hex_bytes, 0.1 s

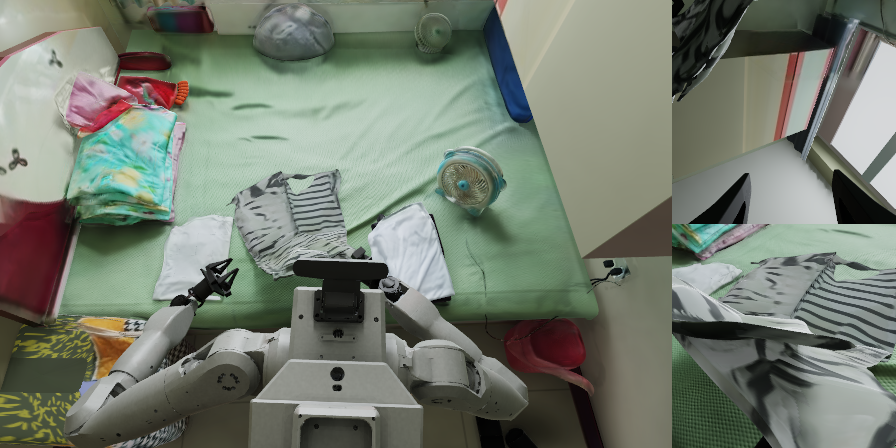R 43 1293 526, -68 38 63, 71 13 69, 0. L -336 1282 501, 76 -24 61, -58 18 79, 49. Camera 1468, 1 89 46, 100 -1 0

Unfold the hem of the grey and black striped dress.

7427DC7F17C27AD7F3FFF7E58097E27F18237D9724
